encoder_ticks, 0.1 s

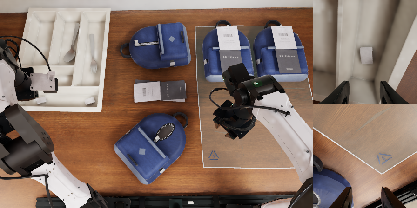R joints 20 95 73 -73 -10 63, 248 -126 128, -15 14 -98, -70 -72 0, 31. L joints 33 119 99 -62 -2 112, 355 495 97, 8 10 -99, -97 -20 -10, 32. Camera 59 55 896, 32 3 -95, 5 -100 -2
2276,3128,2877,1220,1934,2770,31,2426,3397,3173,1345,2026,3325,32

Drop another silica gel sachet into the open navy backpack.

2276,3128,2877,1220,1934,2770,32,2437,3422,3222,1327,2028,3371,32
